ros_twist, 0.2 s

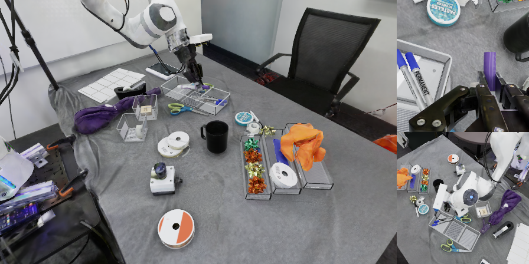R 706 -87 161, 8 -53 -84, -83 -51 24, 15. Camera 269 -715 621, 40 62 -68, 81 -58 -5

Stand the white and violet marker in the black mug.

twist: {linear: {x: -0.031, y: -0.115, z: 0.034}, angular: {x: -0.37, y: -0.25, z: -0.18}}
gripper: {position: 0.000}
